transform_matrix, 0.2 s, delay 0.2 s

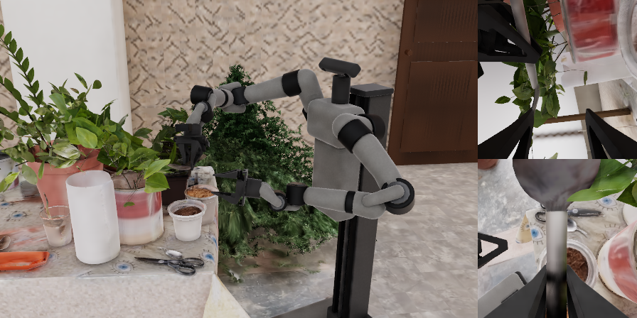R 572 -27 234, 36 57 -74, 79 -61 -8, 16. L 521 60 199, 84 -53 8, 19 15 -97, 49. Base. Camera 1063 1275 764, -43 -84 -34, -89 45 0
right matrix: 0.494 0.792 0.360 0.572 0.555 -0.606 0.570 -0.027 0.669 -0.081 -0.739 0.234; gripper: 0.016
left matrix: -0.502 0.190 0.844 0.521 -0.835 0.149 -0.530 0.060 -0.226 -0.970 0.084 0.199; gripper: 0.049
base: 0.000 0.000 0.000

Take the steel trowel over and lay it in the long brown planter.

right matrix: 0.489 0.800 0.347 0.549 0.570 -0.594 0.568 -0.070 0.660 -0.080 -0.747 0.230; gripper: 0.000
left matrix: -0.537 0.191 0.822 0.525 -0.813 0.142 -0.564 0.071 -0.224 -0.971 0.079 0.196; gripper: 0.050
